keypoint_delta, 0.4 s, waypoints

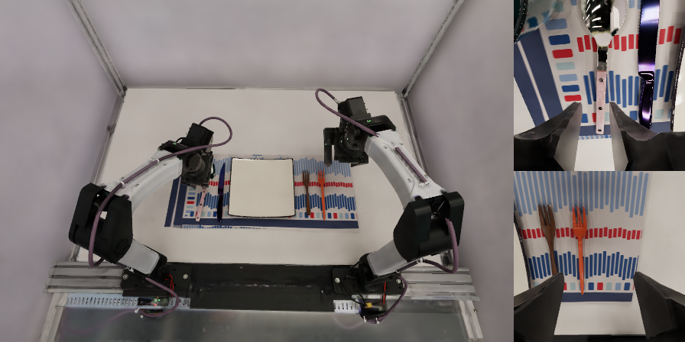R 247 795 482, 1 92 40, 100 -1 -1, 69. L -185 870 447, 1 95 31, 99 3 -12, 26. Camera 942, 0 87 49, 100 0 0

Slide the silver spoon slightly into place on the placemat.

R500500500495500500504500500 L501510501511498502502501505
